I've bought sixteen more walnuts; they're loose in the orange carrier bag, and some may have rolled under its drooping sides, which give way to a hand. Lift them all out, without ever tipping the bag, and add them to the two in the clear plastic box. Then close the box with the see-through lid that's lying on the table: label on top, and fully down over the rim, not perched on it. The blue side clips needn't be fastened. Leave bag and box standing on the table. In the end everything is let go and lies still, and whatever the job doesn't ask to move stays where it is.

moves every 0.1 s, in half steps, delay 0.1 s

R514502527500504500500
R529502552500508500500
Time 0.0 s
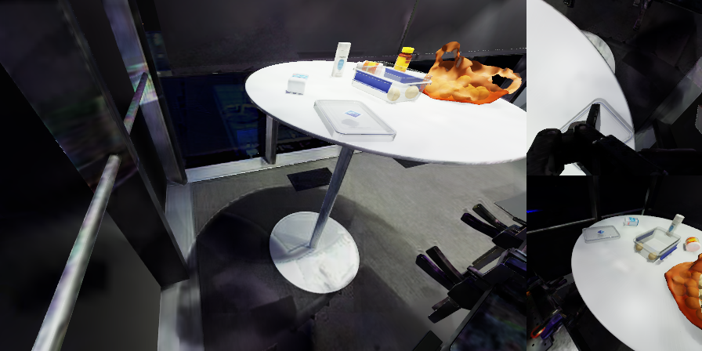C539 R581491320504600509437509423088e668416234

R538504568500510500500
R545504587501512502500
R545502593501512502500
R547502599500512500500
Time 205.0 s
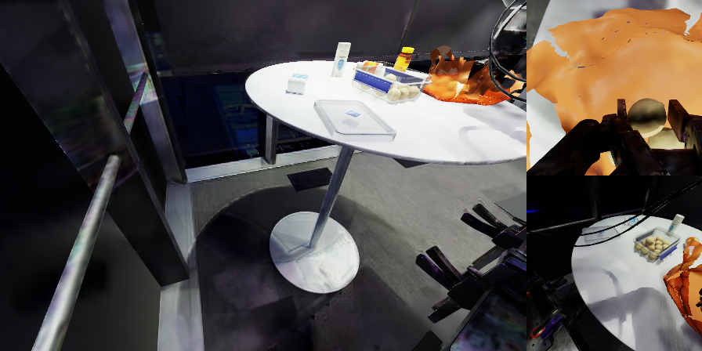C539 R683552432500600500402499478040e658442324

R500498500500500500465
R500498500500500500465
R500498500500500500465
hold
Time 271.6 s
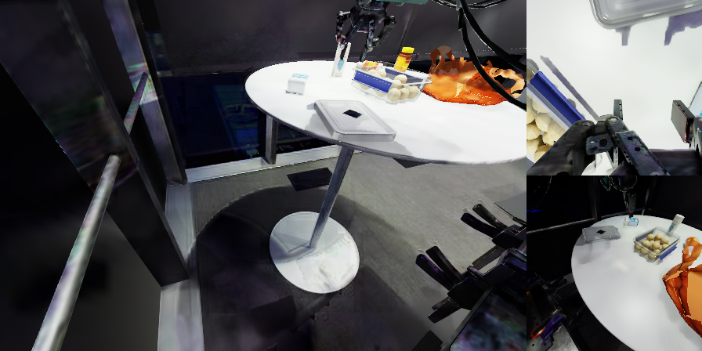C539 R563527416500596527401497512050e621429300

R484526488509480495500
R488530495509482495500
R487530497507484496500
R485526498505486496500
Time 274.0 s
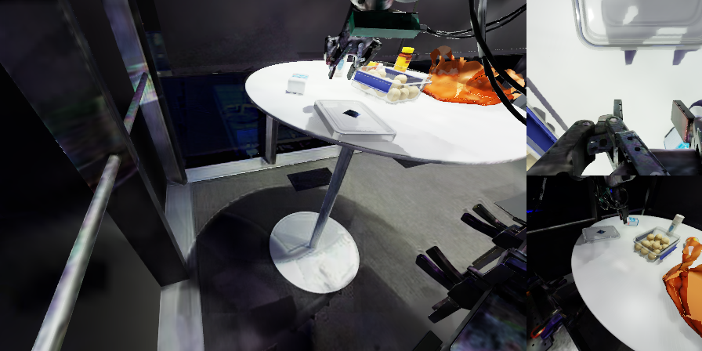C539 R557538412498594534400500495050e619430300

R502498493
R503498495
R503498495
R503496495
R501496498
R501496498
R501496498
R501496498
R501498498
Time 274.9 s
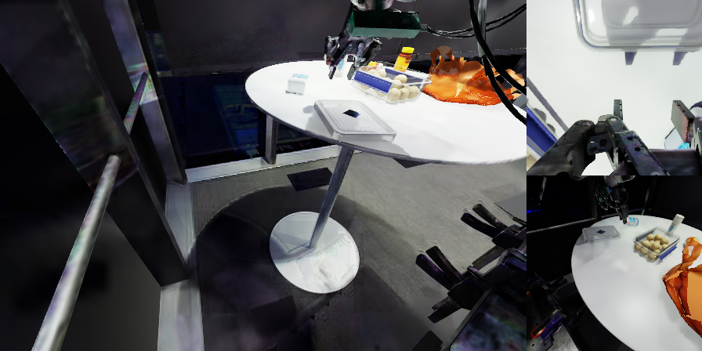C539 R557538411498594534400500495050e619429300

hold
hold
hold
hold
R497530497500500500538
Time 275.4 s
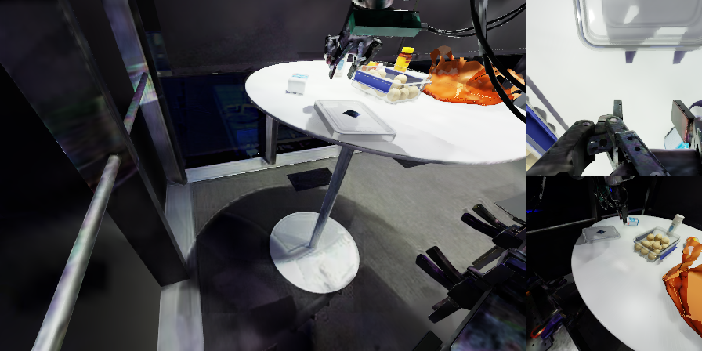C539 R557538411498594534400500495050e619429300

R495560495500498500538
R493578496502498499535
R488586501502496501525
R485578506505498503516
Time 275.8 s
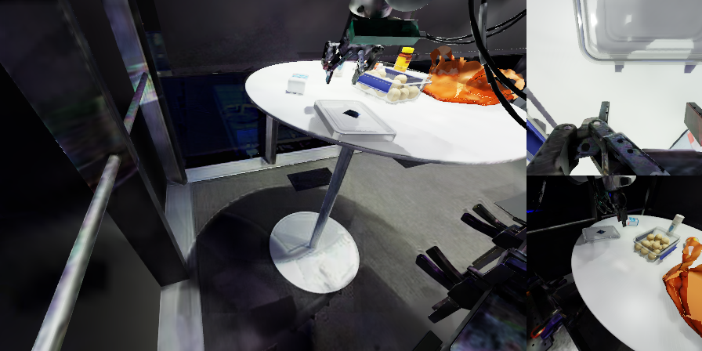C539 R558543409499595532400501494076e618430301

R486564510505500503507
R487550512505500503500
R489540511505502503500
R488528510505502505500
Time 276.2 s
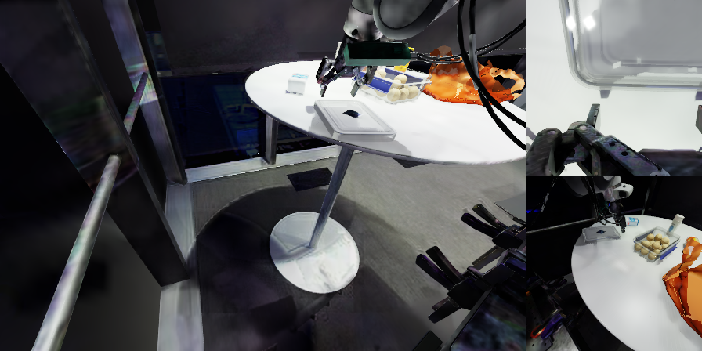C539 R558552409499595532400502493088e616434303

R489520505505502505500
R490514494505504505500
R493510483505504503500
R499508473505508503500
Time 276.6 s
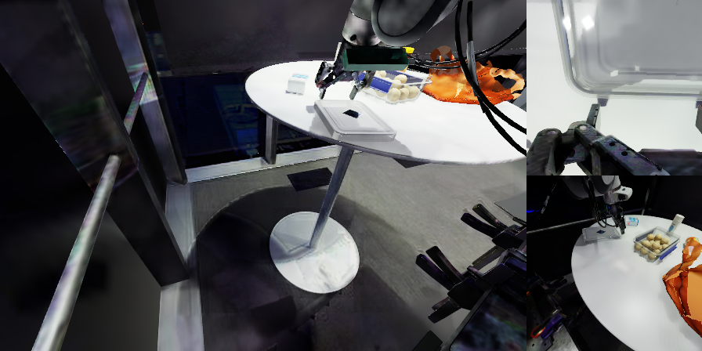C539 R557554408499595532400501492088e615434304

R507504465505512503500
R515500458505518503500
R520496453505520503500
R521496448505520505500
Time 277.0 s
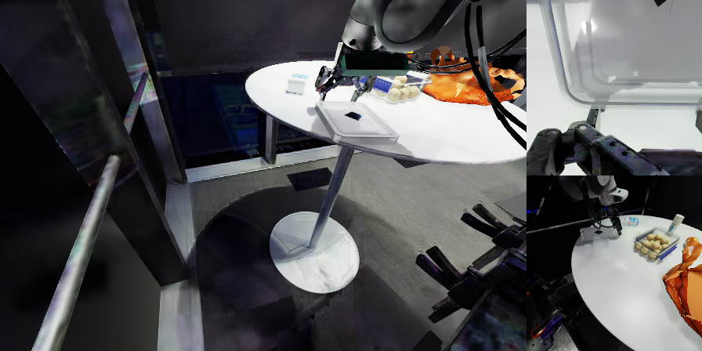C539 R557556403501595532400502497088e614433301

R520494446505520505500
R520496446505520505500
R520494446505520503500
R518494445505520503500
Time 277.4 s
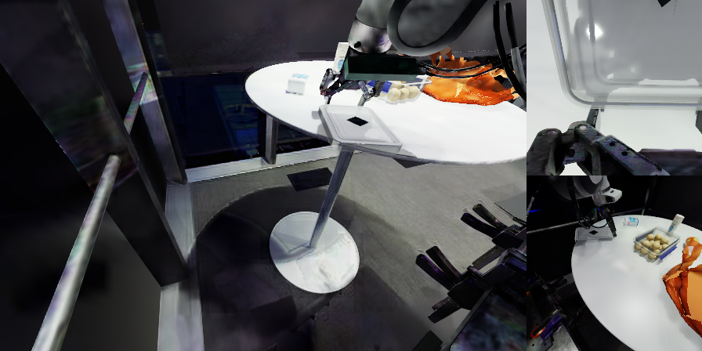C539 R560556396504595532400502506088e615430297

R516494446505520505500
R512496461505516505500
R508496477504510505500
R506464500507510502500
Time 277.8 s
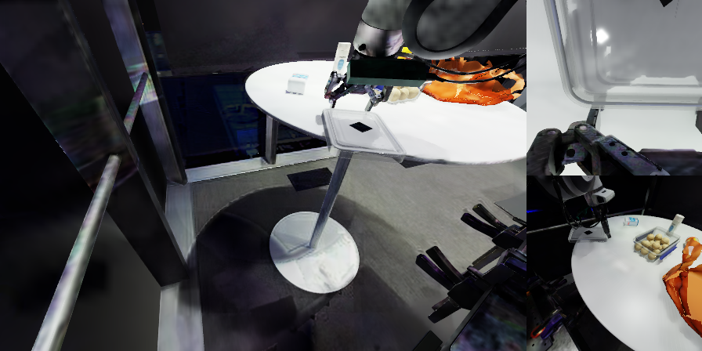C539 R562555389506595532401502513088e615427292

R507434517510510499500
R503408495520508490500
R498390469529506479500
R488400437531502470500
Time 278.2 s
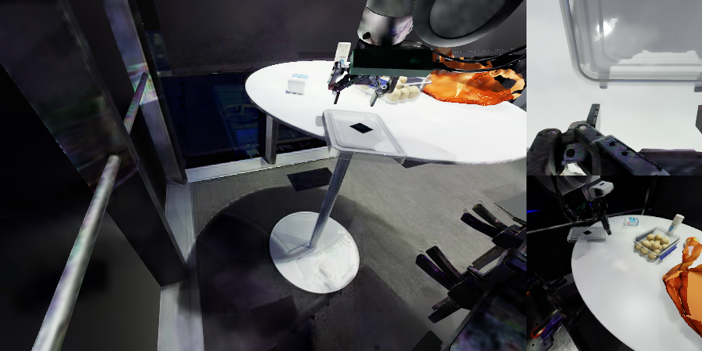C539 R563548389510592537401505515088e617424288

R484416413532498466500
R487440408527494463500
R488454412527492461500
R488468422522492459500
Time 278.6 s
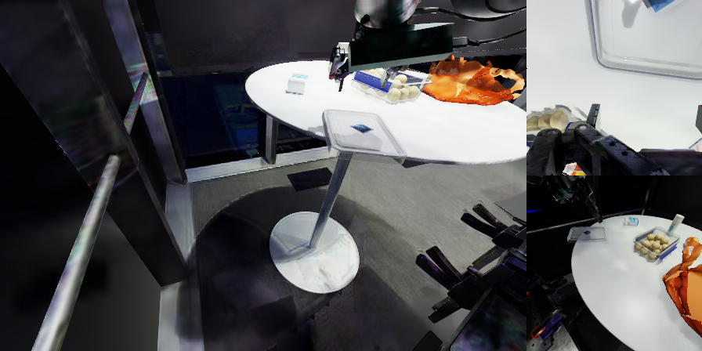C539 R560535378526582551403522514088e619420278

R486478427519492457500
R480488429517492456500
R471492433514492454500
R464498439512492453500
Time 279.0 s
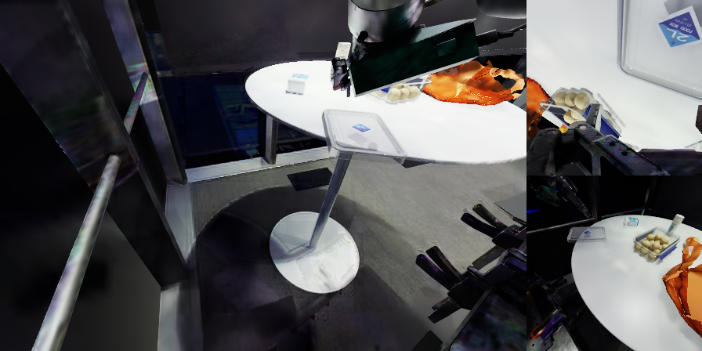C539 R560531365541569559411543512088e617420272

R460506445509492452500
R456510448506492448500
R455512450504494447500
R454514448499496446500
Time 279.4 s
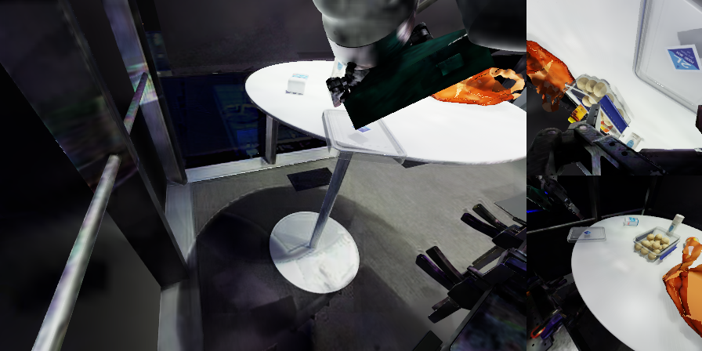C539 R557529354554554564423563512088e609423269

R453516445497498445500
R452518441493500446500
R453522436489504447500
R452530433487506447500
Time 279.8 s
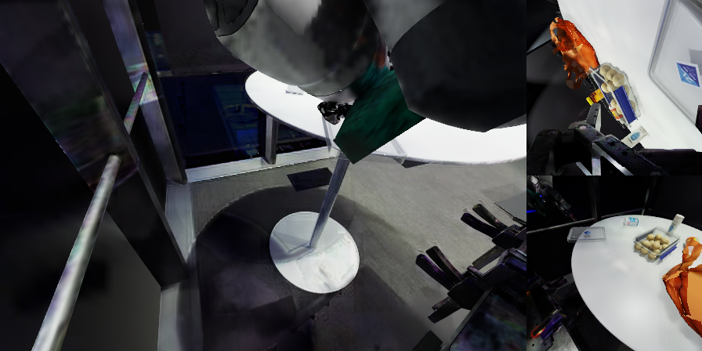C539 R554528346566537566443581511088e598431266

R453536430485508448500
R456552431483510449500
R458564433483512449500
R463584444482514451500
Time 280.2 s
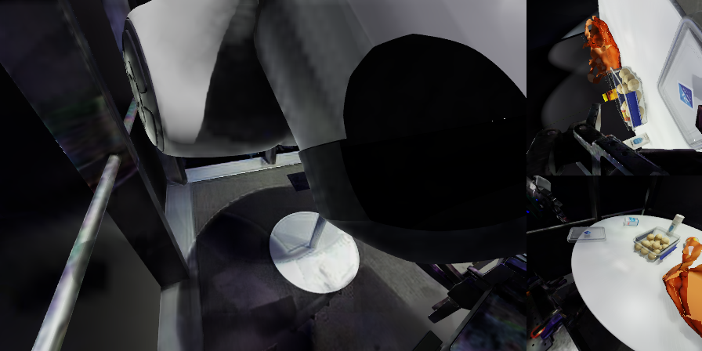C539 R550529336575521563467594508088e587443263

R467594455483514455500
R472586468486512465500
R478582481487510475500
R482574486489510484500
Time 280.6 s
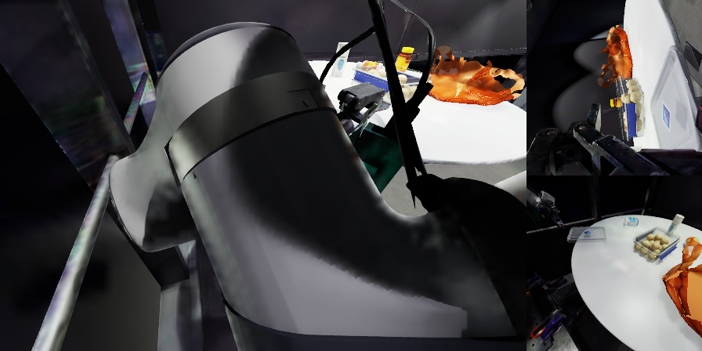C539 R548538330580506559489599504088e578458262

R485564490489508491500
R487558491490508494500
R490552493491508496500
R492550492493508498500
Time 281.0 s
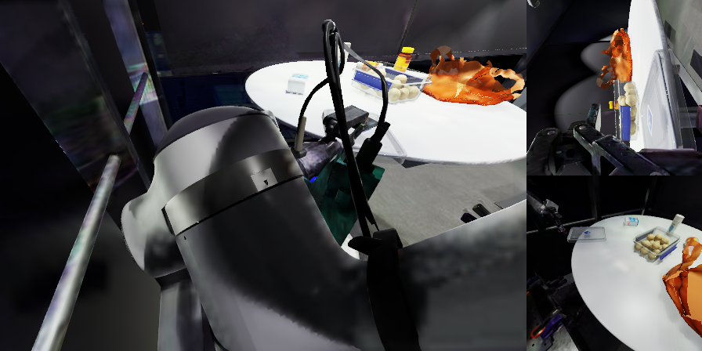C539 R547544330582501558496600503088e574467262

R492548494493508498500
R492550494493506498500
R495550495493506498500
R495546495494506500500
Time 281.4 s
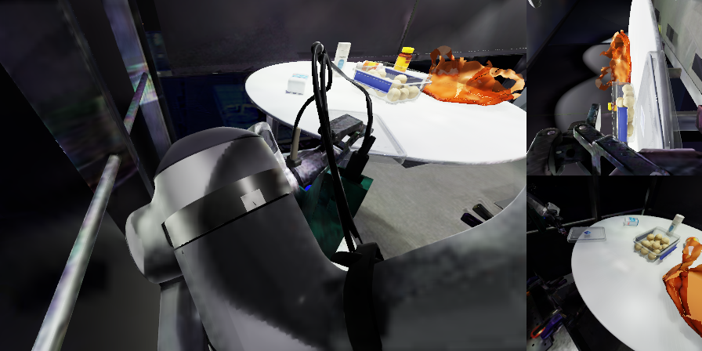C539 R547547329582500557499600502088e573470262

R495538495492506500500
R494532493492506502500
R494530493492506502500
R496528493495506504500
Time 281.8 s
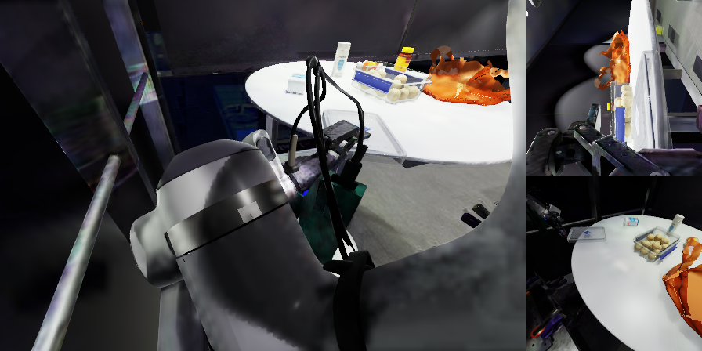C539 R547548330583499557500600502088e573473262

R496528493495506504500
R497526497496504501500
R498518499
R498510501
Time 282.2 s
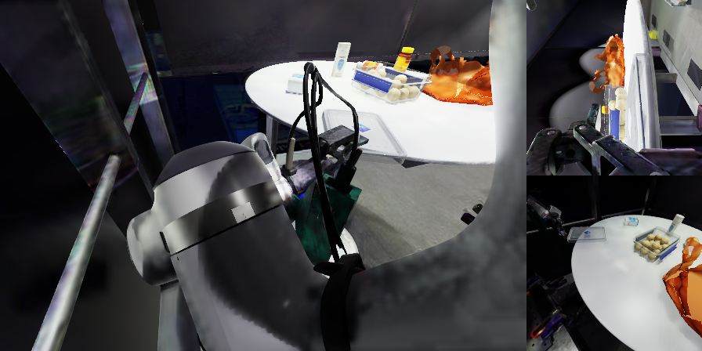C539 R546551329584501555499600499088e572475263

hold
hold
R500494500
R500494500
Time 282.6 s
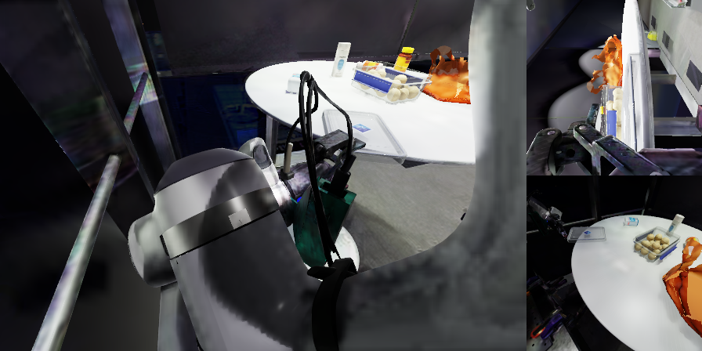C539 R546552329584501554499600499088e572476263

R502496499
R502496501
R502496501
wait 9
R517498508498498501472
R527500513498498501472
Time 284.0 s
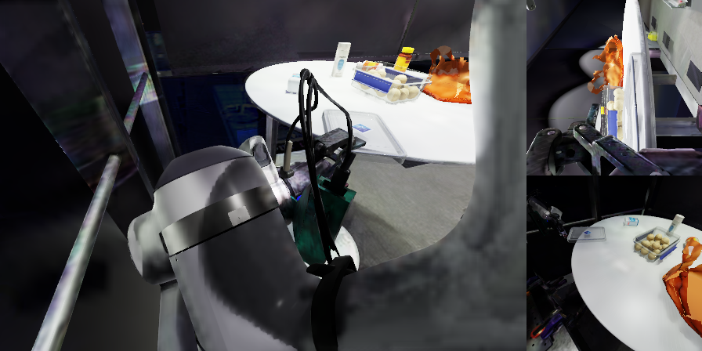C539 R546552329584501554499600499086e572476263

R535502519499496502476
R526504520499496504486
R524506518501496504495
R519506517502496506500
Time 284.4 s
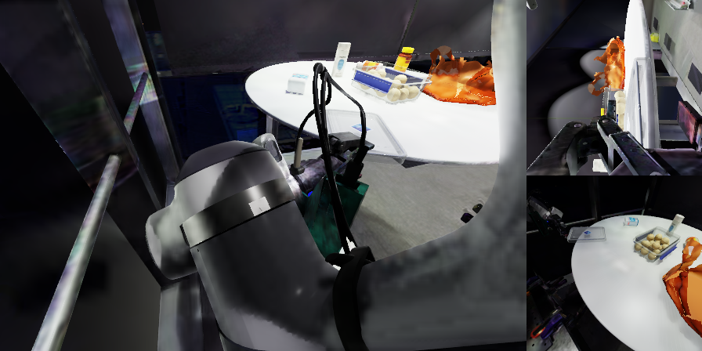C539 R550551330584500554501600498060e573472263

R518508518502496506500
R518508518504496505500
R516508520504496507500
R516508520504494507500
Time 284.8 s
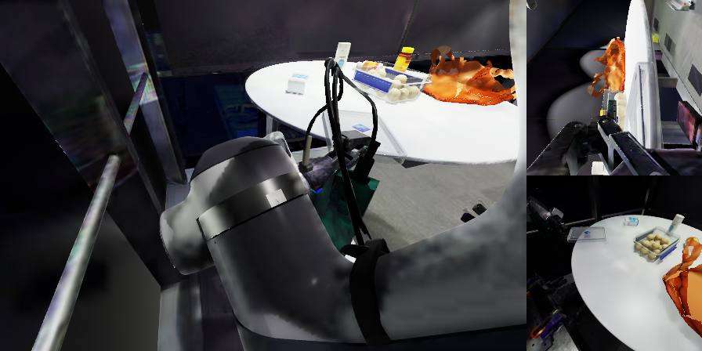C539 R553551332584500554502600497060e573470263

R512508520504494507500
R507508517504494505500
R500506515504494505500
R496506514504494505500
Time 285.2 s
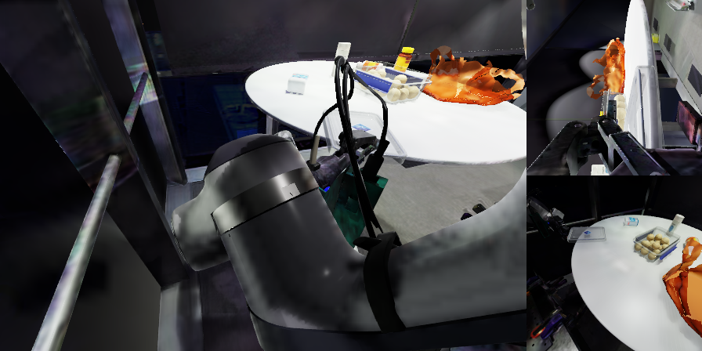C539 R556551332584500554501600497060e574468264

R494508514504494507500
R494508514504494507500
R495506512504494505500
R496502507
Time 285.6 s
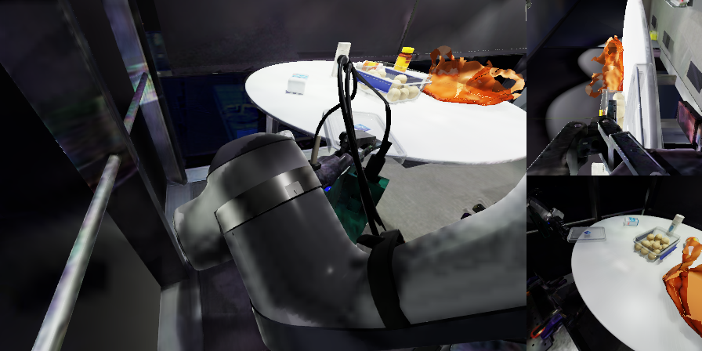C539 R556552333583501555499600498060e574467264

hold
hold
hold
hold
